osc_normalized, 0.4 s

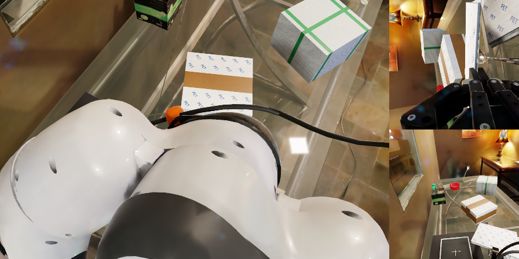R 363 299 124, 52 -80 -30, -19 23 -95, 5. Camera 151 201 801, 45 -6 -89, -3 -100 6

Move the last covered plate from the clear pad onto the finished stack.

[-0.050, -0.113, -0.003, -0.030, -0.011, -0.608, 1.00]
